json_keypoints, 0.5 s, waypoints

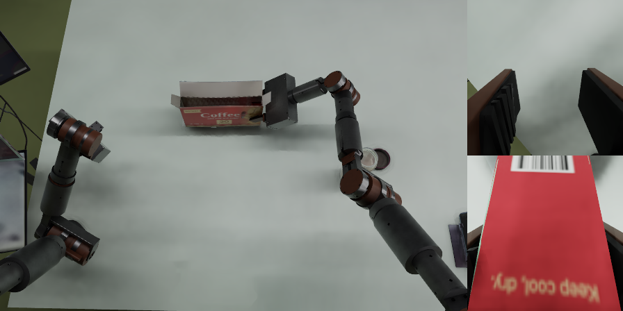R 657 -95 75, 3 71 -71, -100 -3 -8, 43. L 515 370 157, 27 11 -96, -62 -74 -26, 37. Camera 79 -39 1191, 36 1 -93, 1 -100 0
{"right": {"points": [652.7, -179.9, 160.1, 688.2, -94.1, 77.8, 625.3, -96.0, 73.0]}, "left": {"points": [482.5, 356.3, 271.3, 497.7, 348.9, 149.1, 532.7, 391.1, 164.1]}}

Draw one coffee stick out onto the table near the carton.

{"right": {"points": [652.0, -180.8, 160.5, 686.9, -95.2, 78.1, 626.1, -96.9, 73.2]}, "left": {"points": [488.9, 342.7, 280.5, 502.1, 342.6, 158.0, 544.7, 374.8, 175.4]}}
